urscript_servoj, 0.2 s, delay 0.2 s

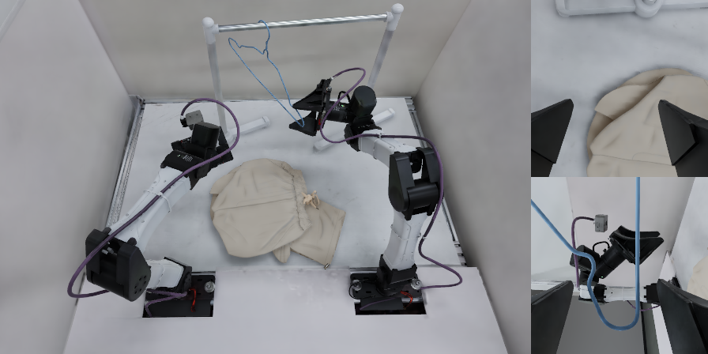R joints 12 114 79 43 -68 95, 425 -40 281, 18 98 5, 4 4 -100, 87. L joints -23 75 64 -35 -25 -34, 343 221 190, 73 15 -66, 31 -94 13, 87. Camera -161 47 956, 49 0 -87, -1 -100 -1
servoj([0.2044, 1.9971, 1.3855, 0.7475, -1.1801, 1.6503]) # right
rq_move(0) # right
servoj([-0.3962, 1.3161, 1.1174, -0.6023, -0.4354, -0.5894]) # left
rq_move(0) # left

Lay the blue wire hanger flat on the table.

servoj([0.2291, 2.0181, 1.4171, 0.7329, -1.1362, 1.6466]) # right
